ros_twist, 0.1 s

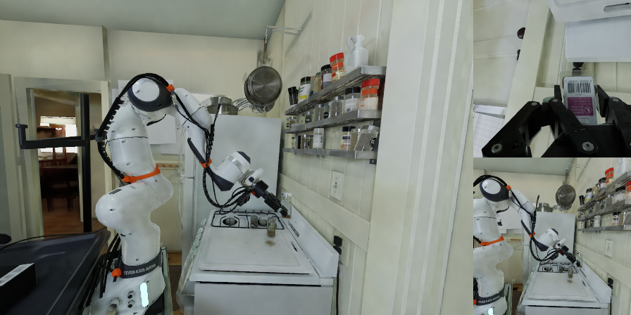R 529 -107 234, 52 -64 -57, 70 70 -15, 41. Camera 50 -588 506, 44 89 -8, 90 -44 5

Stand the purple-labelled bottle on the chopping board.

twist: {linear: {x: 0.002, y: 0.013, z: -0.229}, angular: {x: 0.13, y: -0.09, z: -0.10}}
gripper: {position: 0.002}
